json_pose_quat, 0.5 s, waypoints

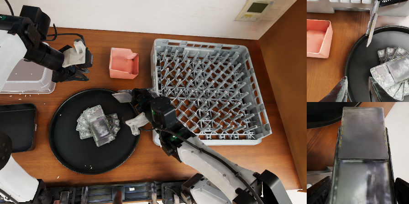R 330 -66 144, 79 38 -48, 22 55 80, 73. L 373 123 214, 6 -63 -77, -100 -7 -2, 26. Camera 48 -12 760, 39 -15 -91, -3 -99 15
{"right": {"position": [0.330, -0.066, 0.144], "rotation": [0.354, 0.296, 0.807, 0.368], "gripper": 0.073}, "left": {"position": [0.373, 0.123, 0.214], "rotation": [0.223, 0.686, -0.644, 0.253], "gripper": 0.026}}

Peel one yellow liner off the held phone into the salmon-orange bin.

{"right": {"position": [0.333, -0.056, 0.159], "rotation": [0.273, 0.323, 0.835, 0.352], "gripper": 0.054}, "left": {"position": [0.356, 0.070, 0.174], "rotation": [0.231, 0.669, -0.677, 0.203], "gripper": 0.025}}
